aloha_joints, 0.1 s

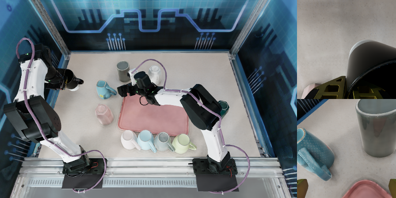R joints 45 124 78 16 -4 17, 408 124 94, 56 66 -49, 61 -73 -29, 93. L joints 19 100 92 -69 2 -67, 350 421 177, 21 6 -98, 97 -8 21, 6. Camera -115 0 850, 50 1 -87, 0 -100 -1
[0.337, 1.738, 1.604, -1.207, 0.032, -1.173, 0.06, 0.792, 2.156, 1.367, 0.272, -0.064, 0.290, 1.00]

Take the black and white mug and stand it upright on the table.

[0.349, 1.766, 1.604, -1.233, -0.045, -1.227, 0.00, 0.807, 2.227, 1.416, 0.356, 0.197, 0.184, 1.00]
